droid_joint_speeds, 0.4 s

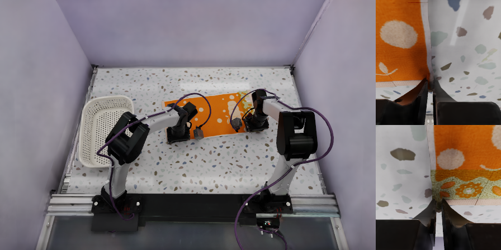R joints 2 111 69 -46 2 -96, 351 -332 13, 3 -3 -100, 99 14 3, 9. L joints -41 120 82 -53 -2 42, 286 96 13, 0 2 -100, -99 -13 -1, 9. Camera -138 9 980, 47 1 -88, 0 -100 -1

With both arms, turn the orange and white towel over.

[0.02, -0.16, 0.14, -0.26, 0.01, 0.02, 1.00, 0.02, -0.18, 0.09, -0.22, -0.03, 0.03, 1.00]
